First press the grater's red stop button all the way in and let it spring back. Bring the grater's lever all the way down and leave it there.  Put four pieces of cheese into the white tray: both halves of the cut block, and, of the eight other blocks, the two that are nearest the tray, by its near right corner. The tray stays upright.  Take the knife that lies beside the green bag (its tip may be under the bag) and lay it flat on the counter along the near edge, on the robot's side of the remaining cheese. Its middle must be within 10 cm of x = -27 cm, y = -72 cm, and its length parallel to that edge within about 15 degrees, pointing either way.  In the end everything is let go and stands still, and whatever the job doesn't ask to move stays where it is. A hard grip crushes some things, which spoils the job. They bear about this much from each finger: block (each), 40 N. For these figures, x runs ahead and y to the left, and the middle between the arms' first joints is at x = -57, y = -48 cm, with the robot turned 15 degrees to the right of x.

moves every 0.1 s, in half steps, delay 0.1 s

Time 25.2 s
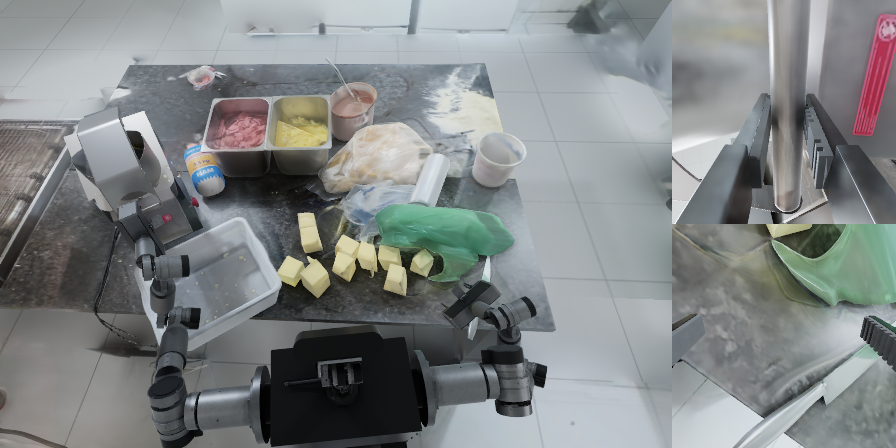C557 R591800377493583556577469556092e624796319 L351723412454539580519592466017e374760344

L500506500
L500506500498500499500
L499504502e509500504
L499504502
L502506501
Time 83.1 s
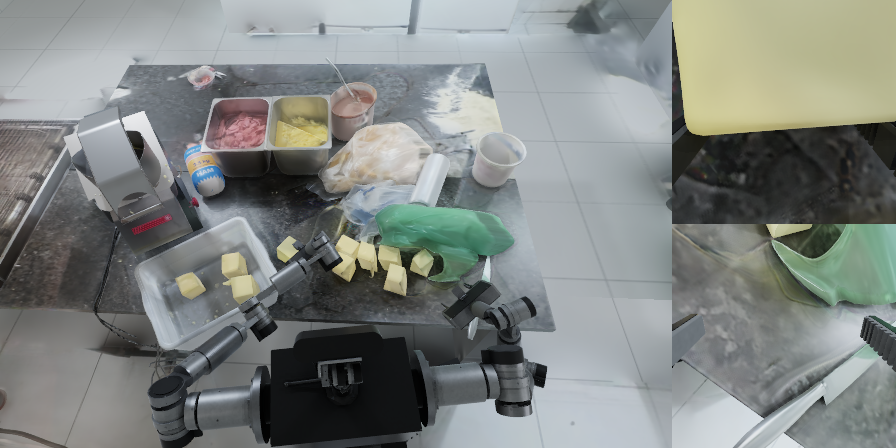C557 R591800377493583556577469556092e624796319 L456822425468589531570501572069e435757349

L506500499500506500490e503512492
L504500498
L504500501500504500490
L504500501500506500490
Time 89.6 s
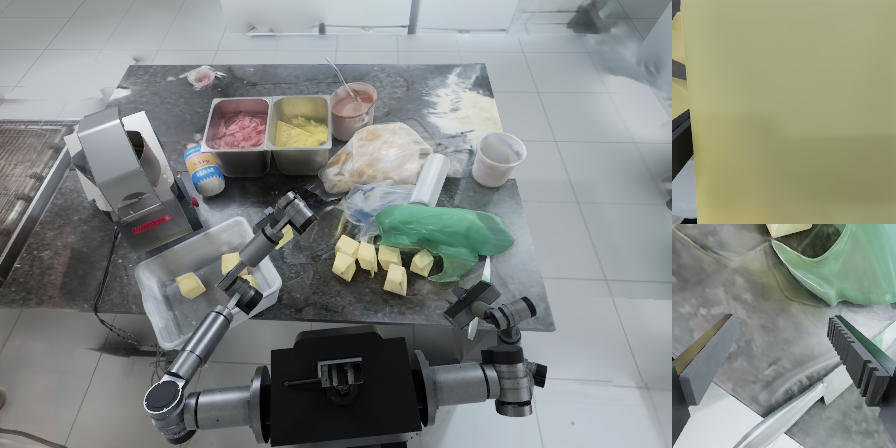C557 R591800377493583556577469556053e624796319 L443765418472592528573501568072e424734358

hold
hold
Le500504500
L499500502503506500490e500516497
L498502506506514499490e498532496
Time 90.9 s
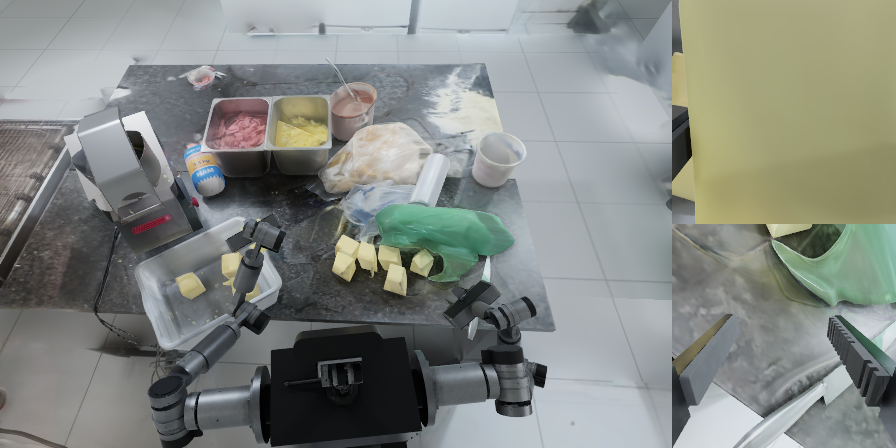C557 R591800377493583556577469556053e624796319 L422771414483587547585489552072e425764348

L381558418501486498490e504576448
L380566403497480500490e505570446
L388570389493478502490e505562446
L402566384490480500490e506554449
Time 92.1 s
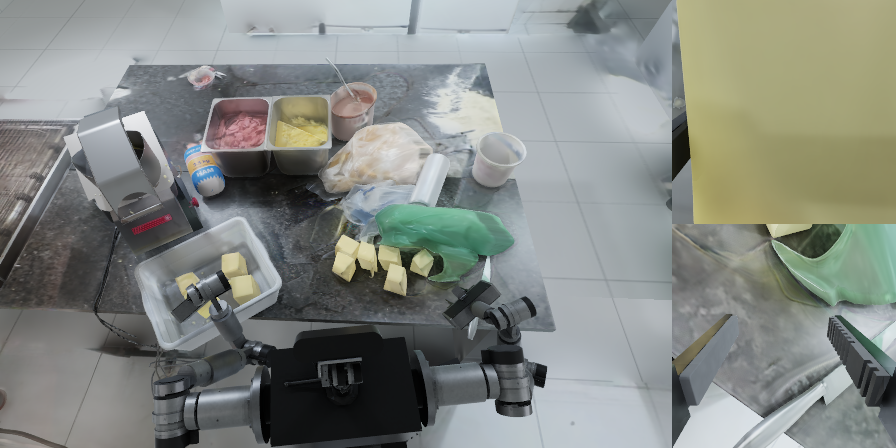C557 R591800377493583556577469556053e624796319 L383794371472590533569495572072e427788327

hold
L493514502499504502490e502506491
L480548507495514504490e506522469
L468588509490524503490e507534448
L463610502490526500490e511536436
L468606493493520500490e511532438
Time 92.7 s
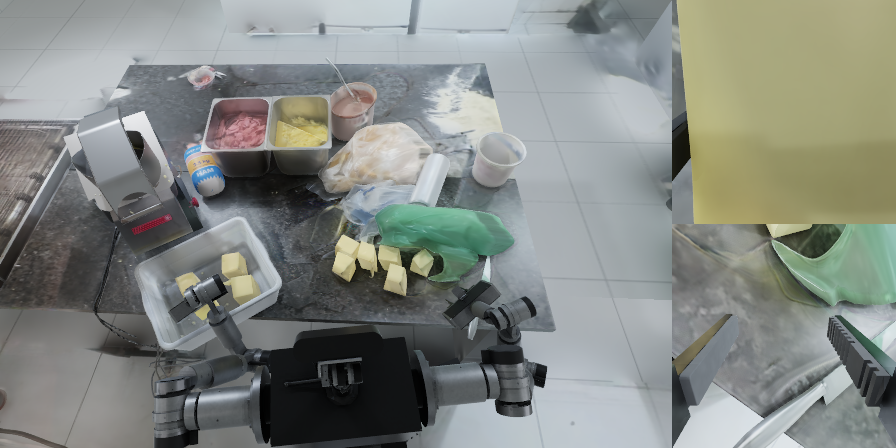C557 R591800377493583556577469556053e624796319 L377810373475591533579500561072e428792320

L479572492496512499490e508520456
L491530496e503508482
L498506499
hold
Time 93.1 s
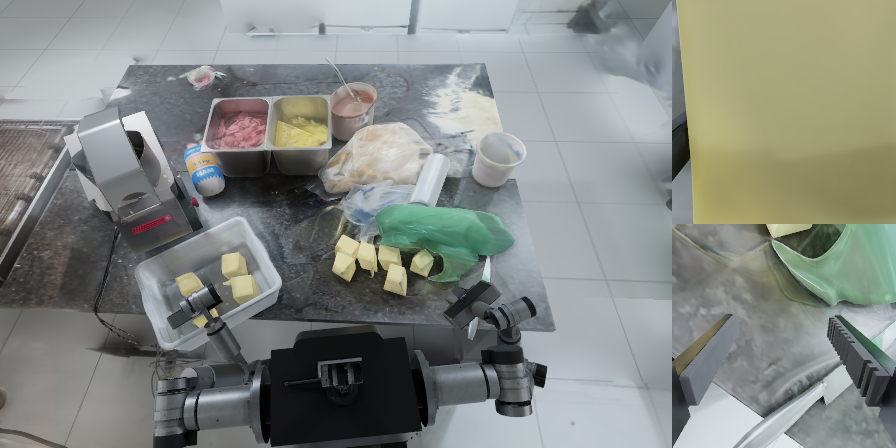C557 R591800377493583556577469556053e624796319 L374819371477592532582501557072e429795313

hold
hold
L500500500500500500521
L500500500502500501521
L500500500502500501517
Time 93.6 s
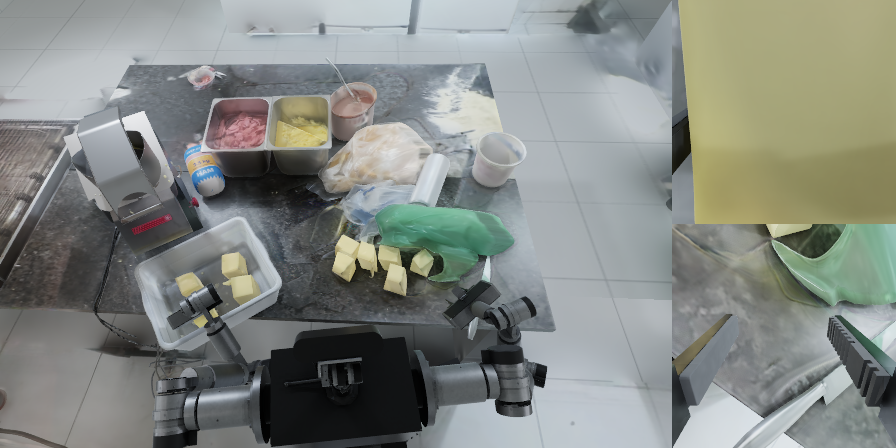C557 R591800377493583556577469556053e624796319 L374819372477591533582500557088e429795313

hold
hold
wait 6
L500470500
L500442500
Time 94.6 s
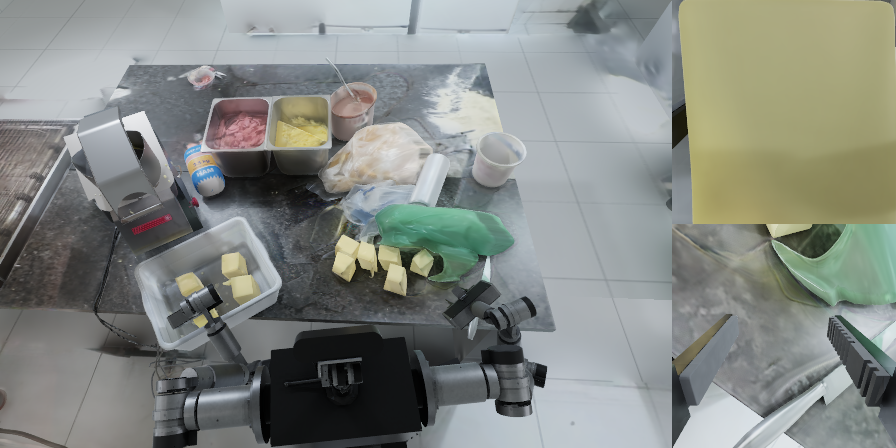C557 R591800377493583556577469556053e624796319 L375817371477592533582500557091e429794316

L499426504
L499422502
L499408502
L499398502
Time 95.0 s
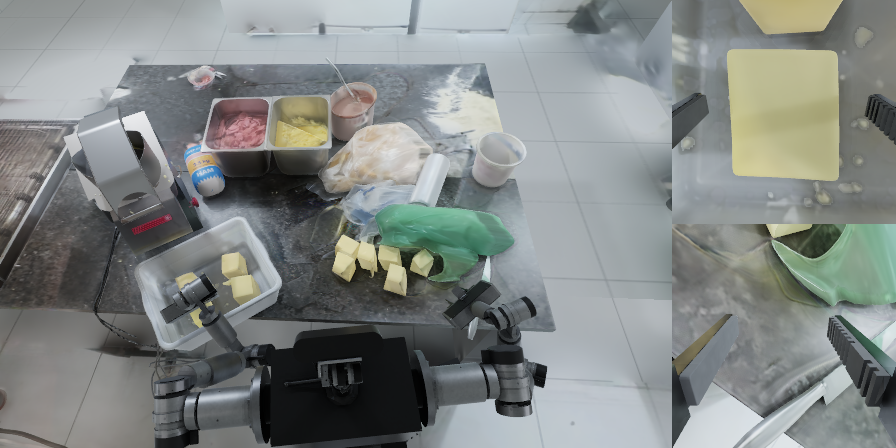C557 R591800377493583556577469556053e624796319 L375801372477592533583500556091e425786328

L498394503
L498392503e483408582
L499436502e501440548
L502482501
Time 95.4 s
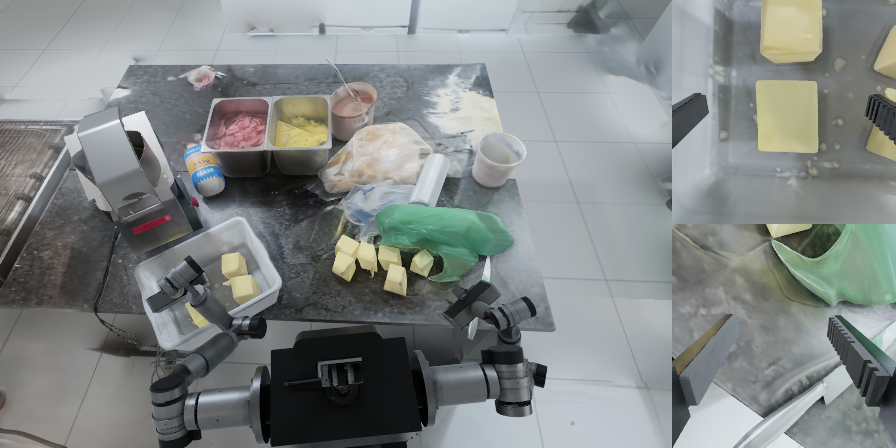C557 R591800377493583556577469556053e624796319 L374781372476591534583500556091e420774342

hold
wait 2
R498502499e502498501
R494506501495502504500e507494508
R492514501487504508500e515488516
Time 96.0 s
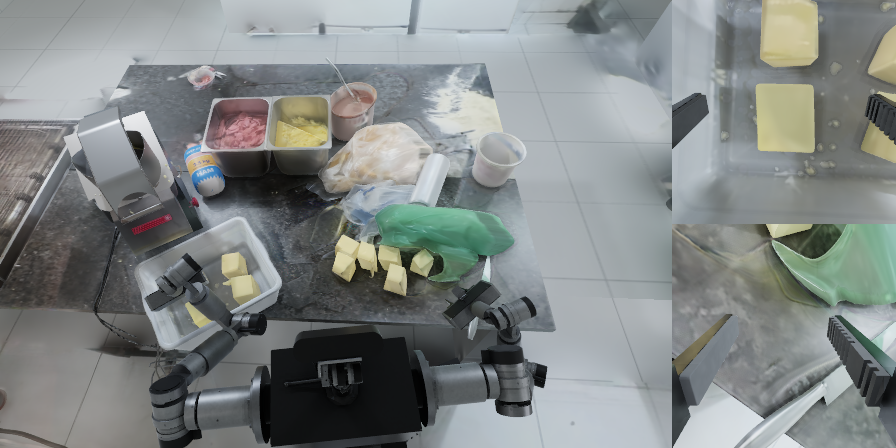C557 R590801377492584553578472556053e625795320 L374781372476591534582500557091e420772343

R492520501483506510500e524482521
R494526498478508509500e530478523
R496530495473514510500e534472528
R504532491468520509500e538466529
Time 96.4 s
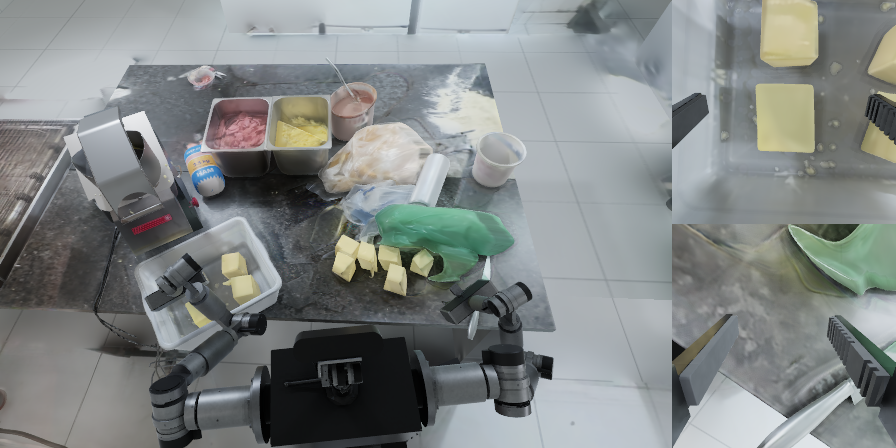C557 R588806377489591541583486553053e630791324 L374781372476591534582500557091e420772343

R515534486464526508500e544462528
R525534484461534506500e545458526
R533530480460540503500e545456524
R540524477459544502500e544454518
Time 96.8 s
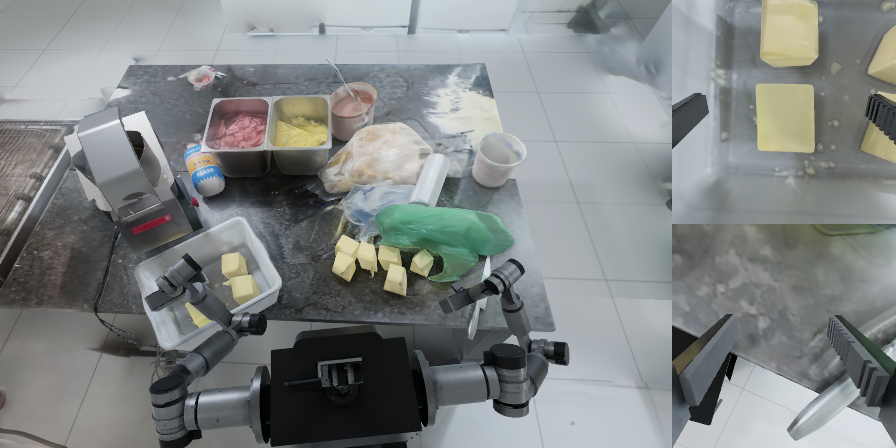C557 R592813373491598516594503533053e639783329 L374781372476591534582500557091e420772343

R548520476460550500500e543454512
R550514477464554498500e542456507
R548508479467554498500e538458503
R546504482470550497500e534462501
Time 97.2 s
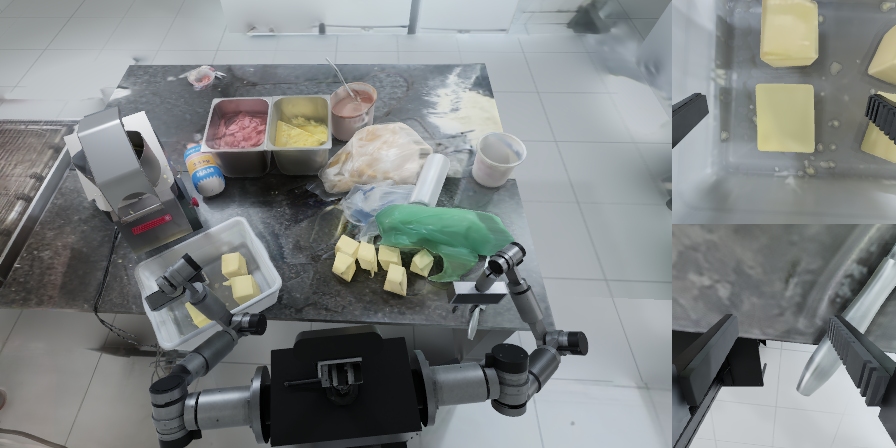C557 R602816368493599491599507492053e647774331 L374781372476591534582500557091e420772343

R540500483474546495500e528468499
R532498487478540496500e522474497
R524498491484530498500e518480496
R514498495493518500500e511490496
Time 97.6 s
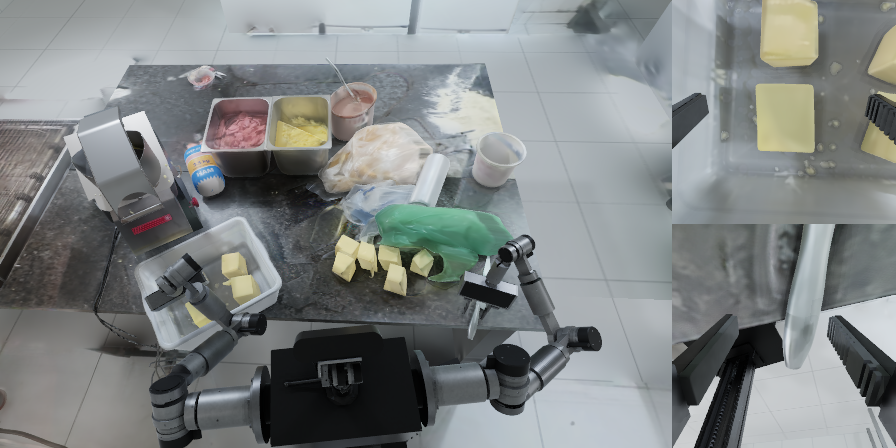C557 R609816365490597477593501464053e652769331 L374781372476591534582500557091e420772343

R506500499498506499500e504496498
hold
hold
hold
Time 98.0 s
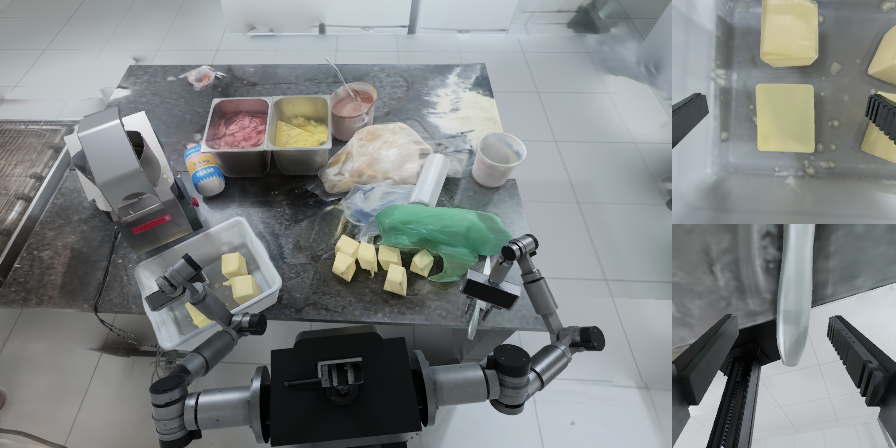C557 R610816365490597477592500461053e653768330 L374781372476591534582500557091e420772343

hold
R504506498500502500500e504500495
R512516497500506500500e509500484
R517518498500506500500e510500483
R508510499e504500491
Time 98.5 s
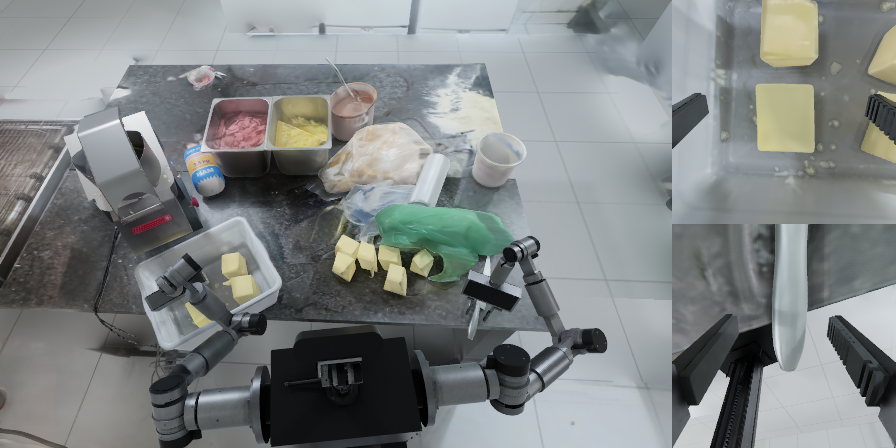C557 R612819364489597477591500458053e654768329 L374781372476591534582500557091e420772343

hold
hold
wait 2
R500514500e500502497
R500538500e501508488
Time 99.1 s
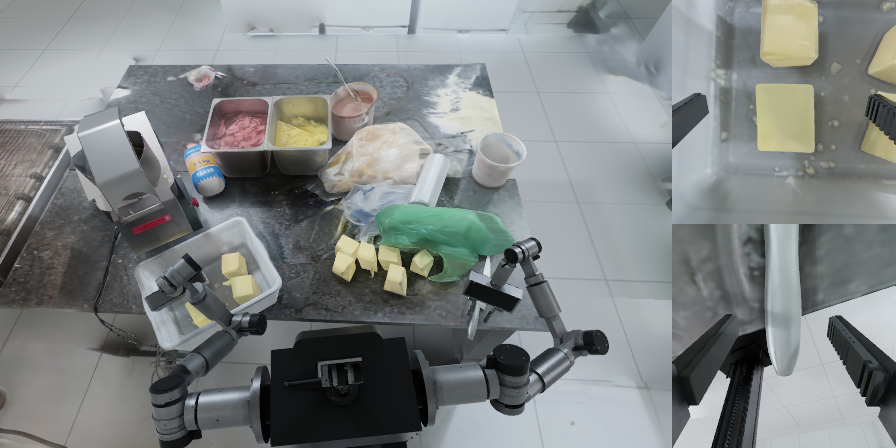C557 R611820365489597477591501458053e654768327 L374781372476591534582500557091e420772343

R501544498e500510487
R501524498e500506493
R500506500
hold
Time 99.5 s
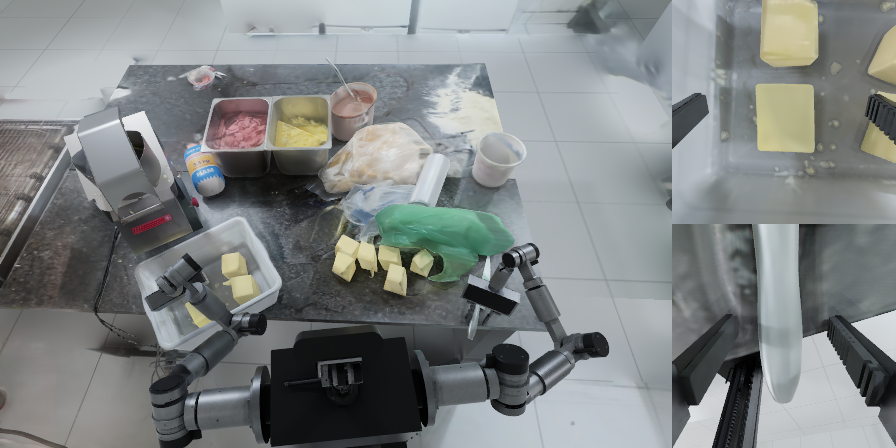C557 R612825364489597477591500458053e654769325 L374781372476591534582500557091e420772343

hold
hold
R500500500500500500460
R500500500500500500460
R500500500500500500460
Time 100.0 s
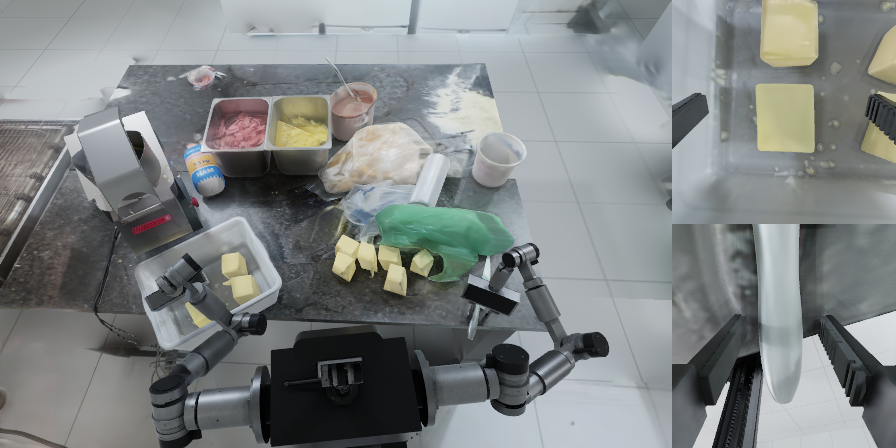C557 R612825364489597477591500458029e654769326 L374781372476591534582500557091e420772343

R500500500500500500471
R500500500500500500476
R500500500500500500476
R500500500500500500476
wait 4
R496500489
R490500477
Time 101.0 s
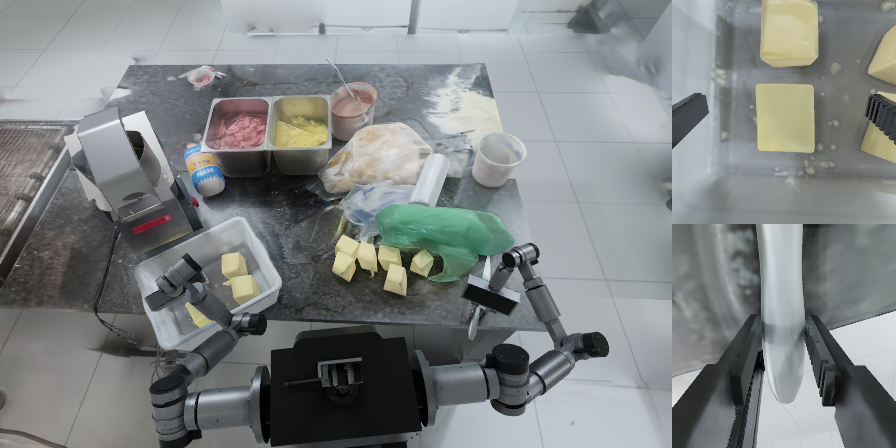C557 R612825364489597477591500458025e655769325 L374781372476591534582500557091e420772343

R488500473
R489498474
R492498481
R492500481
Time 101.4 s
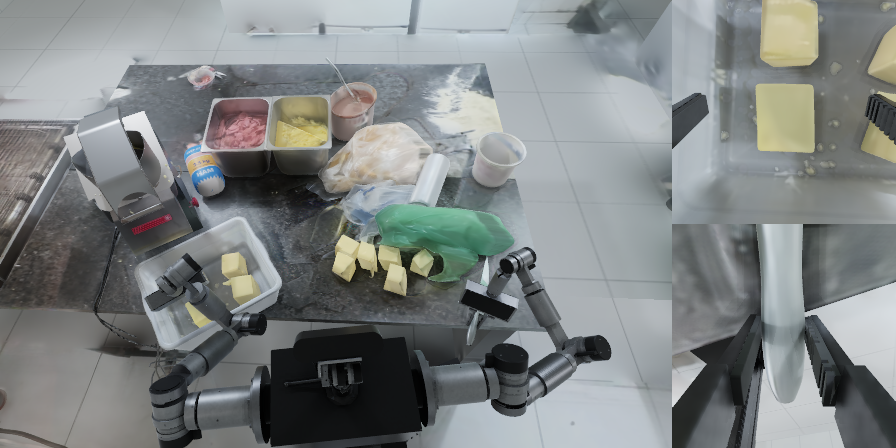C557 R609826359489597477591500458025e655769323 L374781372476591534582500557091e420772343

R490500477
R488498473
R488498473
R492500481
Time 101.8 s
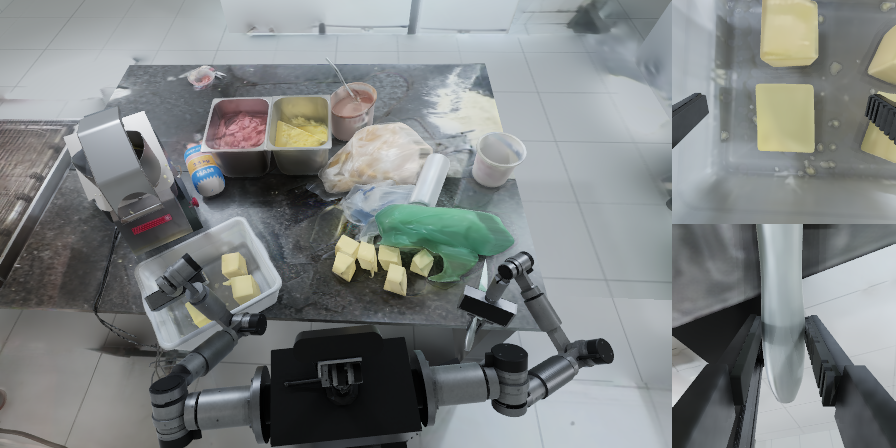C557 R607825354489597477591500458025e656769321 L374781372476591534582500557091e420772343

R485480476
R477458468
R455446474500512500490
R435440484500524500490
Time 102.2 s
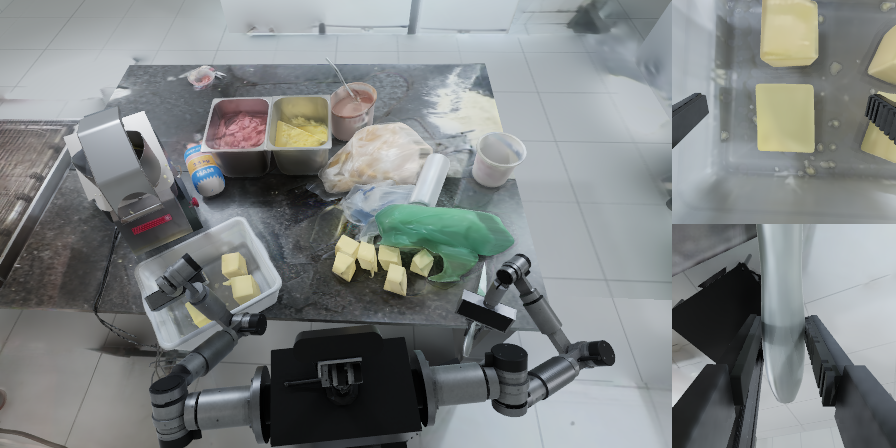C557 R602818348489597477588499453025e654770323 L374781372476591534582500557091e420772343

R422438494502528501490
R417440500502530501490
R413440502500530500490
R413440502500528500490
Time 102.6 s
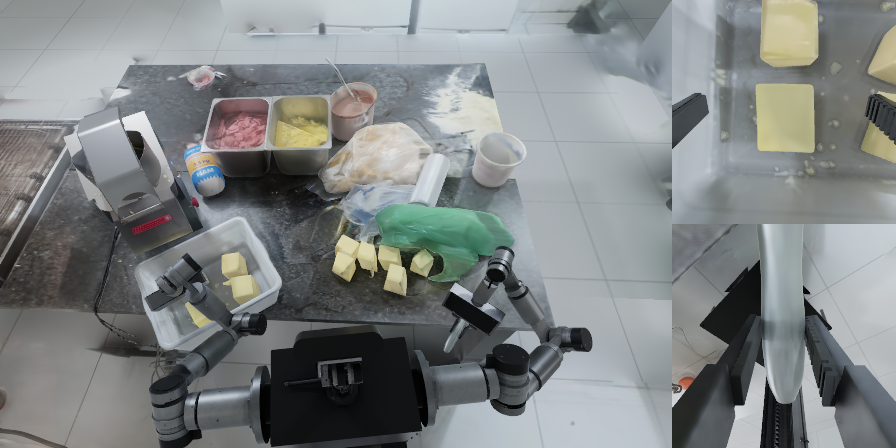C557 R584805347484597480575499433025e645773335 L374781372476591534582500557091e420772343

R450466503502514501490
R486490502
hold
hold
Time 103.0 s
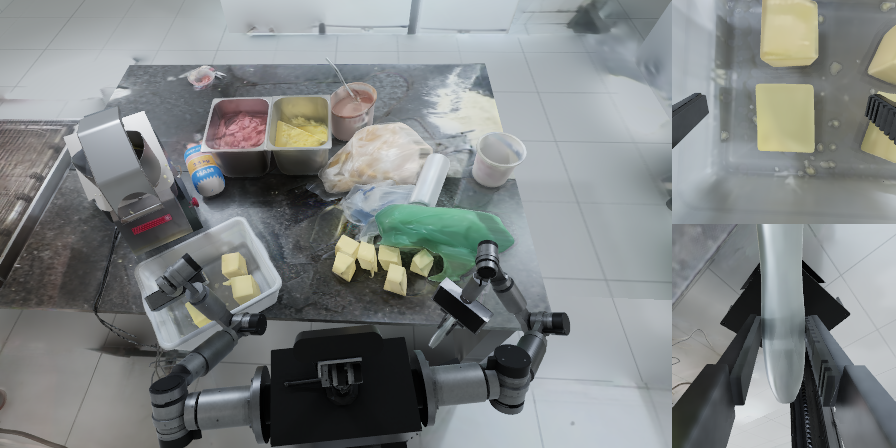C557 R578801348482597482571500429025e635774345 L374781372476591534582500557091e420772343

R492502504499502502490e497502500
R470504520499510504490e481508508
R441508538498520506490e461516518
R415514554497528508490e441522526
R395520564496534509490e426524529
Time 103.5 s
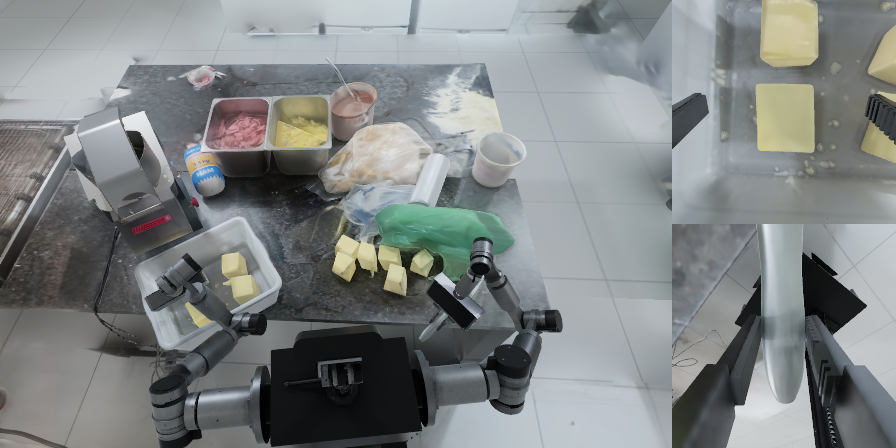C557 R564803357474595484557502418025e626777348 L374781372476591534582500557091e420772343

R378524569495538506490e410526530
R366530569495540504490e396524529
R358534566495540504490e389522522
R360538560494540501490e385518514
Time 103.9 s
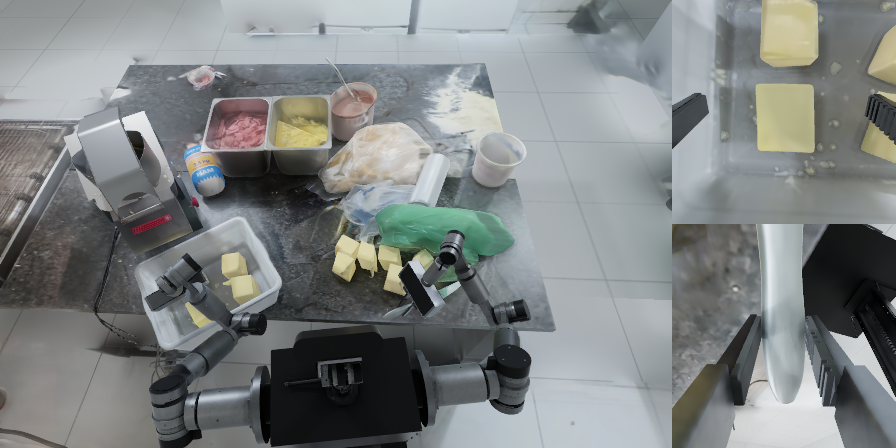C557 R540809370468594489533500406025e609781353 L374781372476591534582500557091e420772343

R366542549495538496490e384512508
R374542538499534494490e387508500
R387538528502530491490e396504495
R402534517502526491490e407498490
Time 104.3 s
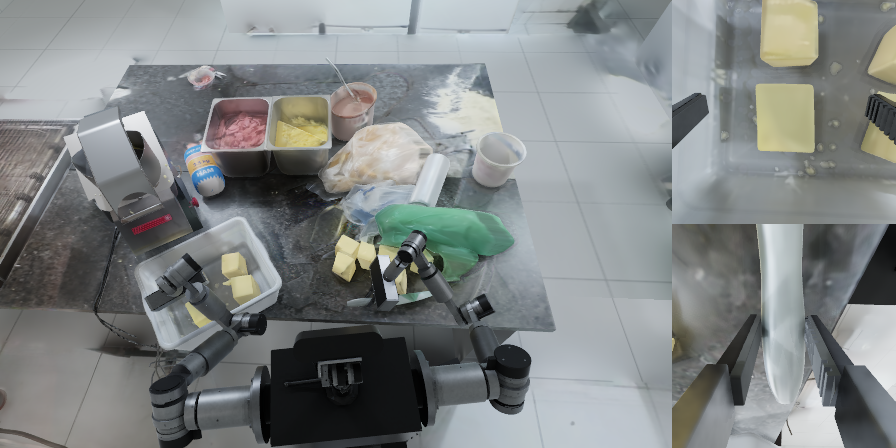C557 R514818379470595496507498400025e587784354 L374781372476591534582500557091e420772343

R420526510503520492490e426498489
R444518505504514495490e446498489
R466510502502508497490e469498492
R487504500e487500498
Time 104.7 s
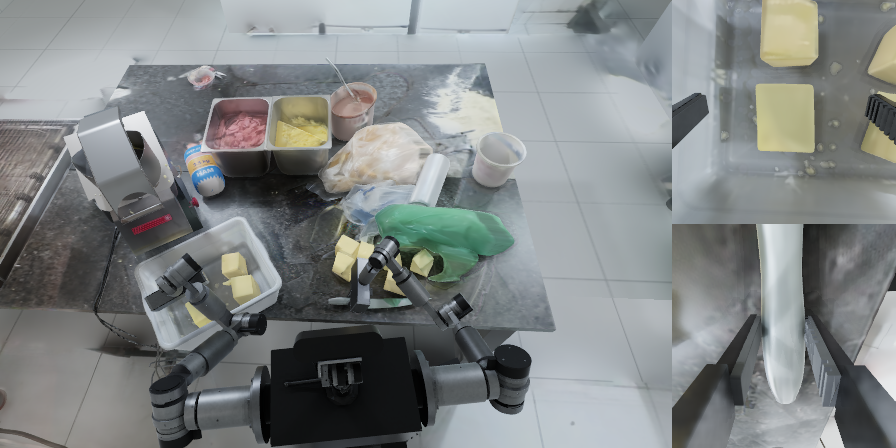C557 R502823381474597501495500400025e574783352 L374781372476591534582500557091e420772343

hold
hold
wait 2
R500506500e502504497
R500518500e505508494
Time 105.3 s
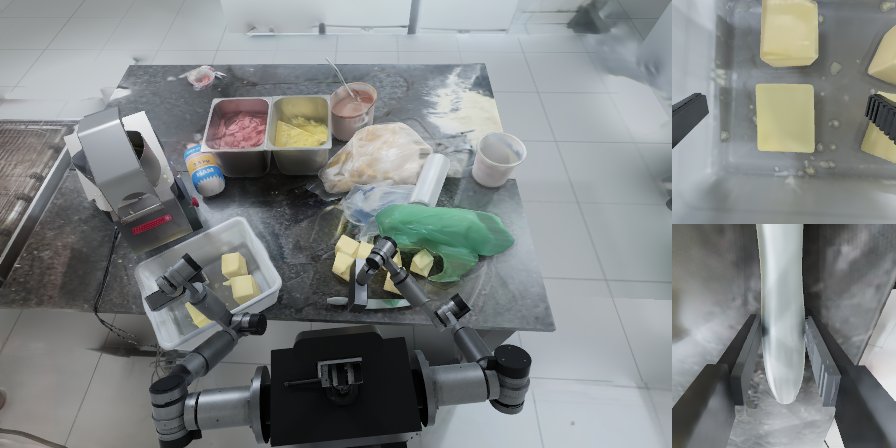C557 R501823381474597501495500400025e573783351 L374781372476591534582500557091e420772343

R500520500e506508492
R500510500e502504497
hold
hold
